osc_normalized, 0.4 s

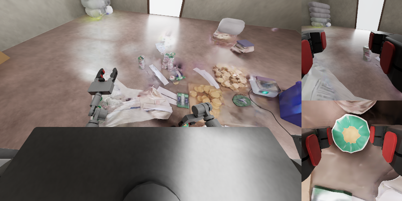R 394 -384 17, 0 0 -100, -18 98 0, 99. L 813 410 420, 100 0 -6, 0 -100 0, 106. Base. Camera 136 1 977, 51 0 -86, 0 -100 0

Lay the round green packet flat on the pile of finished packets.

[0.011, 0.001, 0.009, 0.002, -0.005, 0.000, -0.20, 0.000, 0.000, 0.000, 0.000, 0.000, 0.000, -1.00, 0.000, 0.000, 0.000]
